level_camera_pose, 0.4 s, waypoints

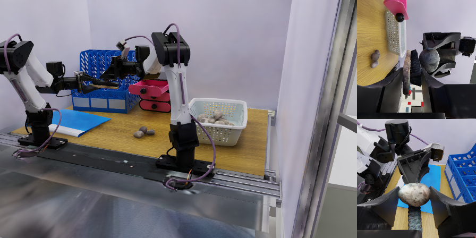R -324 244 1174, -98 -3 17, 17 5 98, 57. L -367 288 1179, 95 2 30, 2 -100 2, 32. Camera 493, 0 36 93, 100 0 0
R419561543402497517517505598057 L408572545595502530502400502032

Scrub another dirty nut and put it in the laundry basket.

R423567542402502520520510597016 L408572545595502530502400502000
